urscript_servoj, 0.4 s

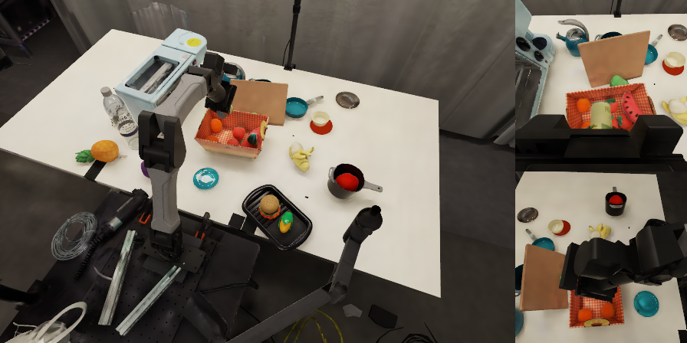R joints 5 119 111 -49 3 4, 496 35 181, 54 0 -84, -1 -100 0, 39. Camera -144 -339 918, 51 19 -84, 34 -94 0
servoj([0.0798, 2.0840, 1.9345, -0.8470, 0.0481, 0.0763])
rq_move(119)

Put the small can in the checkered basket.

servoj([0.1072, 2.1201, 1.7802, -0.6580, 0.0487, 0.0801])
rq_move(139)
